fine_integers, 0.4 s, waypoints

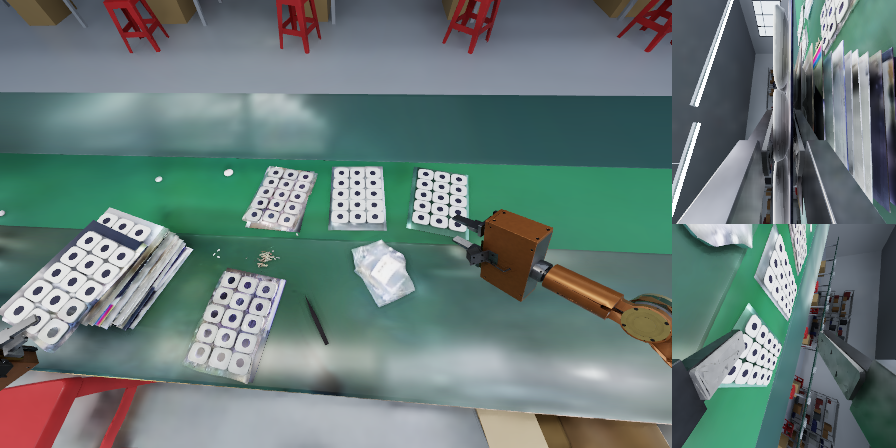R 834 -403 130, 72 55 -43, 35 25 90, 53. L 617 418 138, 72 -70 -1, -1 1 -100, 10. Base. Camera 559 -168 626, 50 5 -86, 4 -100 -4
83369,-40328,12951,10424,20750,13224,5255,61721,41832,13822,-7486,17614,-17424,1019,0,0,0

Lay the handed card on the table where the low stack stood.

79349,-34991,14092,9594,20318,14362,5039,61527,38316,16538,-7453,17671,-17308,0,1,0,5
